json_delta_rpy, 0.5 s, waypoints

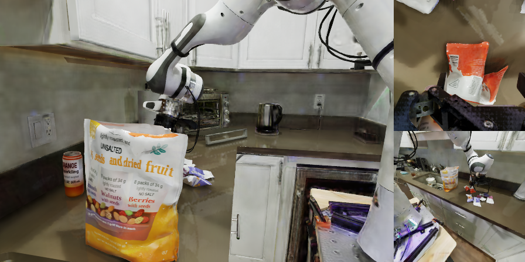R 648 -129 86, 15 31 -94, -87 50 3, 88. Camera 236 527 366, 35 -91 -21, -93 -36 1

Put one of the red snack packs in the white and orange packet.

{"arm": {"position": {"x": 10.4, "y": -2.7, "z": -1.3}, "rotation": {"roll": -0.7, "pitch": -0.8, "yaw": -0.8}}}
